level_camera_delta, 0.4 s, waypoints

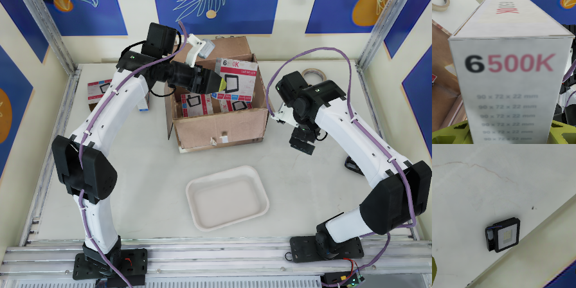R 272 736 479, 38 86 33, 42 -48 77, 93. L 5 626 549, 89 45 11, 39 -59 -71, 37. Camera 942, -1 86 51, 100 1 0

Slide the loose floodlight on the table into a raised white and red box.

R538527506491543511501 L496542552457471499489
